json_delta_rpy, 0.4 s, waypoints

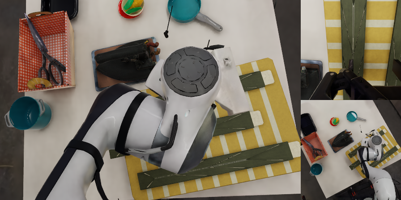R 529 -199 148, 1 1 -100, -96 -26 -1, 70. Camera 441 -209 784, 16 18 -97, 3 -98 -18

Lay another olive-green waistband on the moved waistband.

{"arm": {"position": {"x": 36.4, "y": -8.8, "z": 3.8}, "rotation": {"roll": -0.8, "pitch": 0.4, "yaw": -0.6}, "grip": 0.78}}
